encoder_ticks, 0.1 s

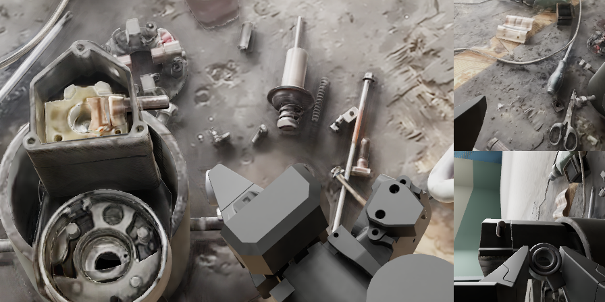R joints 22 99 62 23 -24 77, 448 -32 219, 67 70 -22, -6 -24 -97, 19. L joints -1 70 73 -44 1 0, 350 281 270, 75 -3 -66, -3 -100 1, 85. Camera 194 -62 1005, 34 4 -94, 12 -99 0
2299,3174,2758,2304,1780,2929,19,2036,2839,2875,1544,2060,2049,85

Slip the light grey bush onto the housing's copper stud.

2298,3171,2766,2333,1768,3022,0,2036,2839,2875,1544,2060,2049,86
